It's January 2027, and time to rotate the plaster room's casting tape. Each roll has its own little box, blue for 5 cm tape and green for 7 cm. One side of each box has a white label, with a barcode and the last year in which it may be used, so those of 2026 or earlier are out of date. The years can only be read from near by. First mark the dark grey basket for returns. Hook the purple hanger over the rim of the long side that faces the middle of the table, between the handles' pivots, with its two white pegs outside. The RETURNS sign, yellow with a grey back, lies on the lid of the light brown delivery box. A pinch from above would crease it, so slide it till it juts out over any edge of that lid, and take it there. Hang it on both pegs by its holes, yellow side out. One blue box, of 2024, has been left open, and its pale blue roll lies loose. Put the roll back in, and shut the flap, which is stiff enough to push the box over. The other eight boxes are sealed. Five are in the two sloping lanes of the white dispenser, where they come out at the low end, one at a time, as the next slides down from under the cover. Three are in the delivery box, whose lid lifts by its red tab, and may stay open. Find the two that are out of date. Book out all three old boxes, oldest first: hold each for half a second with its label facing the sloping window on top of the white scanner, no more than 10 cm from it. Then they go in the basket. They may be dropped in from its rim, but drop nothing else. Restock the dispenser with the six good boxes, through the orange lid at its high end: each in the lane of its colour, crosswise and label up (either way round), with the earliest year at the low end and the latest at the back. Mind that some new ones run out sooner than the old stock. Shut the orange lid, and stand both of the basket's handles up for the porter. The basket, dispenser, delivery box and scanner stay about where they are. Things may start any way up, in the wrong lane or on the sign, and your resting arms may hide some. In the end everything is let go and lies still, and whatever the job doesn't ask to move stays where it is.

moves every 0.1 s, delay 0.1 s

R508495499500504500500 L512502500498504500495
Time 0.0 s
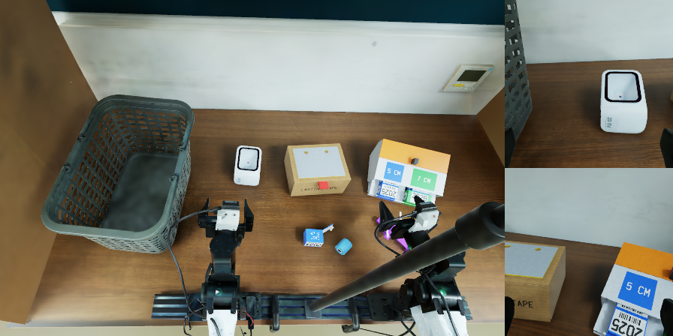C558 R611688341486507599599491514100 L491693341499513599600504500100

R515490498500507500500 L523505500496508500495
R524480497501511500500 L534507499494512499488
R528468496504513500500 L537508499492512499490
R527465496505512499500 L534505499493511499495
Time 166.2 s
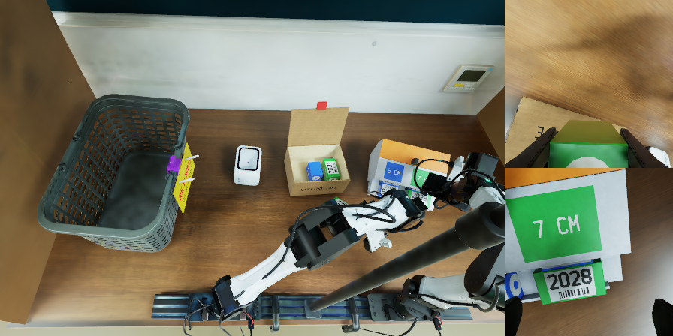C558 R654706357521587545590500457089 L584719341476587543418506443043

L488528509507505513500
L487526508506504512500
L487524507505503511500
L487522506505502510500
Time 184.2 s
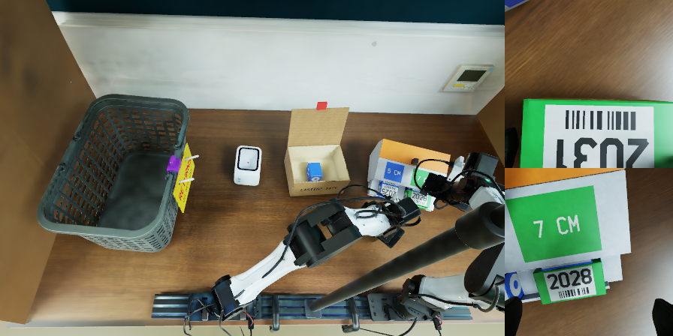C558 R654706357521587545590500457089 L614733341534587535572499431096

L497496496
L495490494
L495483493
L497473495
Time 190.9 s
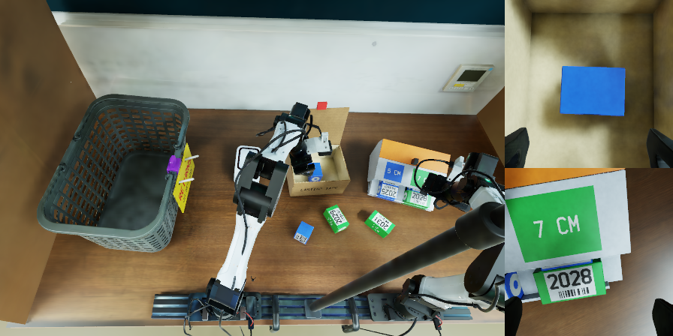C558 R654706357521587545590500457089 L558716388548587506510501401081

L498507499
L499505499
L500503499
L500502499
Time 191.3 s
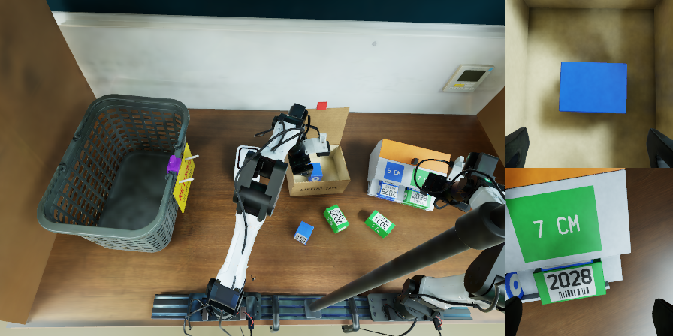C558 R654706357521587545590500457089 L558717388549587504509500400081

L499502499
L499502499
L499502499
L499502499
L499502499
L499501499
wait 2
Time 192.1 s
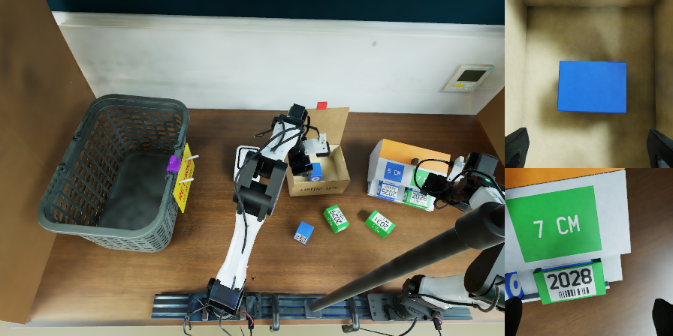C558 R654706357521587545590500457089 L557718388549587504509499400081

hold
L507504499500501500500
L513508497500502500500
L517513497
L518515496500502500500
L519516494
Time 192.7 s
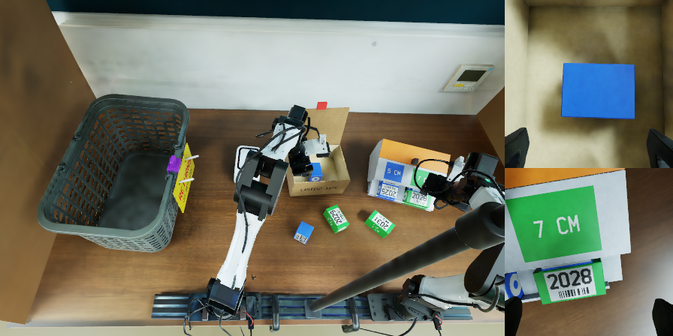C558 R654706357521587545590500457089 L558720389549587505509500400081

L519516494
L517517495
L516518496
L512513496
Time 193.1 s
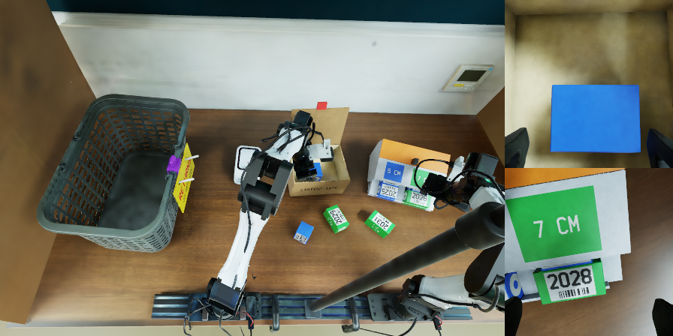C558 R654706357521587545590500457089 L563725389550586505507501400081

L508507495
L506502496499500501495
L506500497499500500495
L506500497500500500490
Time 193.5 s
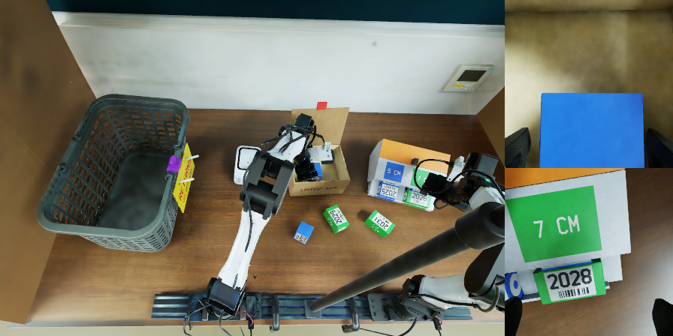C558 R654706357521587545590500457089 L564728388550587504507500400079

L506500497500500500490
L506500497499500500490
L504499498499500501490
L501499500500499501490
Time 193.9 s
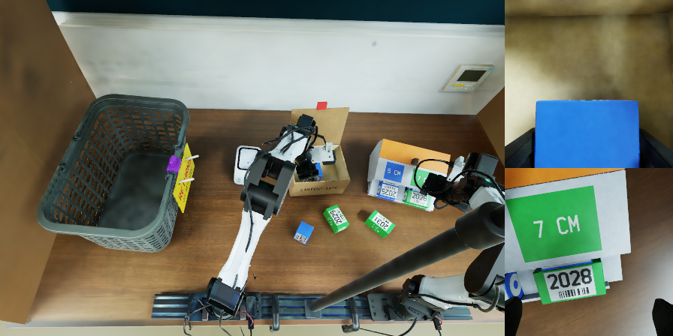C558 R654706357521587545590500457089 L566728387550586503507500400063

L500498501500499500490
L500498502501500500490
L500498502501500500490
L500498501501500500495
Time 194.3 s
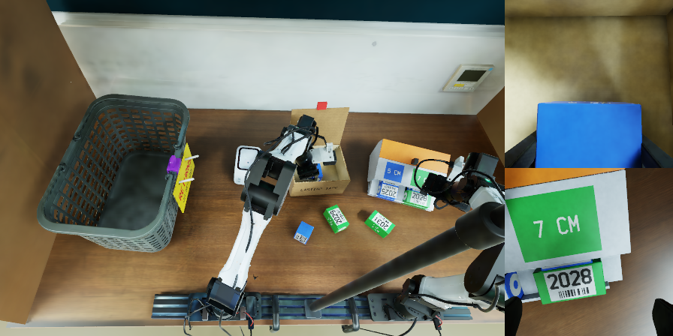C558 R654706357521587545590500457089 L566728387550587503507499400057

L500498502501500500495
L500490500501500500495
L500482498501500500505
L500473498
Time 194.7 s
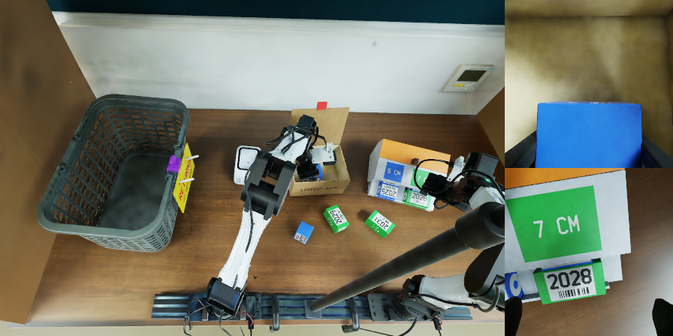C558 R654706357521587545590500457089 L566728387550587503507499400057

L501465498
L503449498504500499500
L504434499506500498500
L506424503508500496500
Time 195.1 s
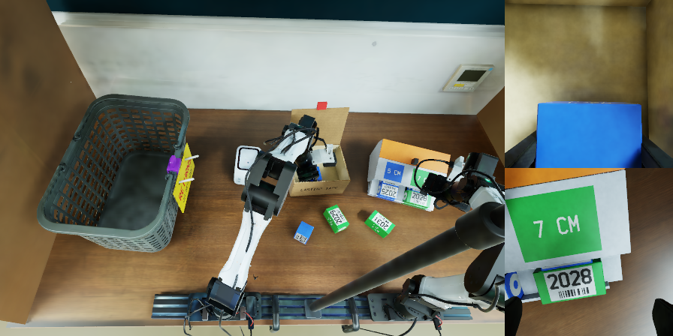C558 R654706357521587545590500457089 L564728383546589497507493401057

L508420506510500494500
L506437507510500494500
L505455506509500495500
L504468503506500496500
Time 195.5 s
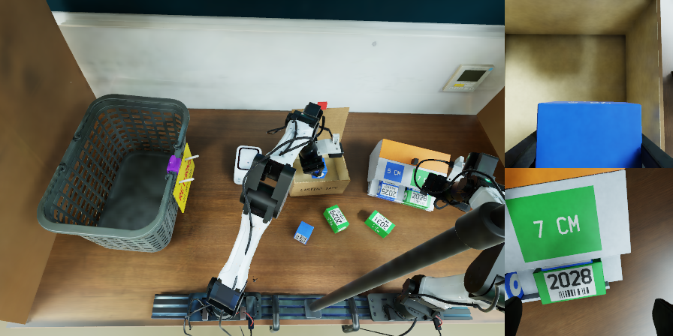C558 R654706357521587545590500457089 L565713383547588499507495400057

L503472503506500497500
L503472503506500497500
L503472504506500496500
L503473504506500496500
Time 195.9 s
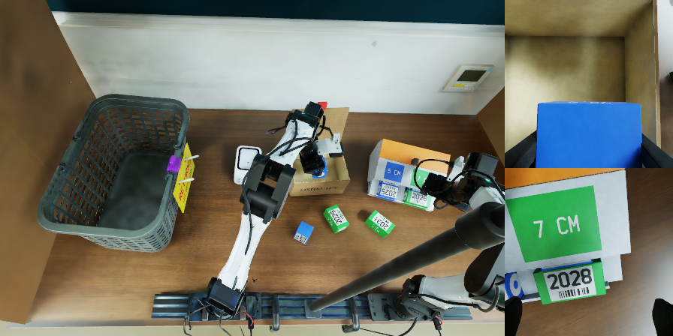C558 R654706357521587545590500457089 L565712383547588499507495400057

L502478503505500497500
L502488502502500498500
L501498501
L500504499
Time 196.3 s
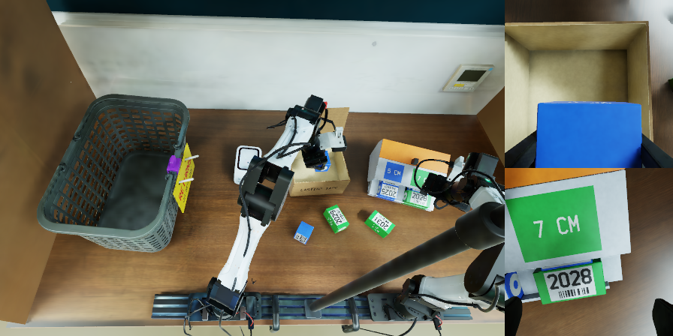C558 R654706357521587545590500457089 L566704384549587505507501400057

L500506498
L500506498
L500506498
L500506498
L500505499
L500505499
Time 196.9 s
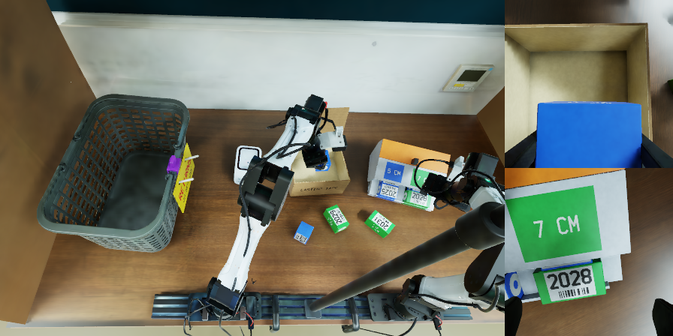C558 R654706357521587545590500457089 L566704384550587504507501400057

L500505499
L500505500
L500505500
L491499496501501506500
L483493491503501511500
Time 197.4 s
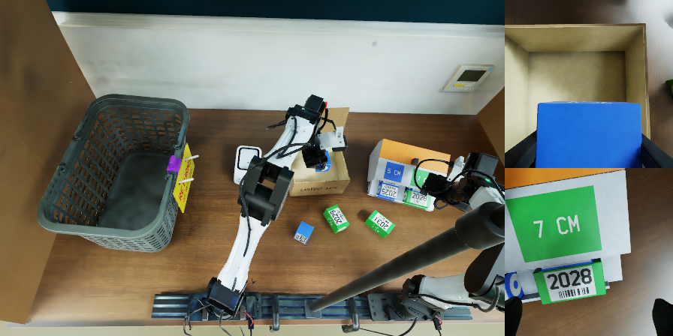C558 R654706357521587545590500457089 L566704384550586504507500400057

L475485486506502517500
L470475482509503521500
L475471486511503518500
L474469483511504519500
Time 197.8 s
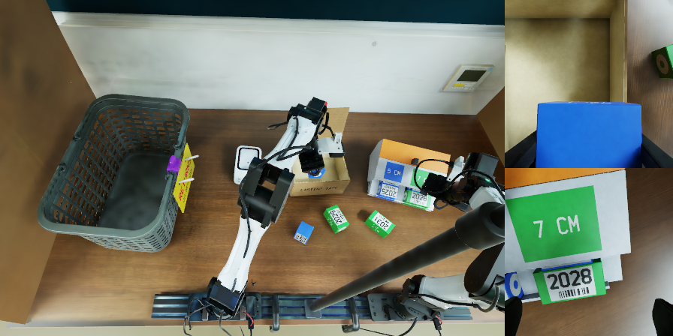C558 R654706357521587545590500457089 L560705378538593500507497400057

L470475477508504522500
L473482480507503520500
L474484479507504521500
L470486472505504524500
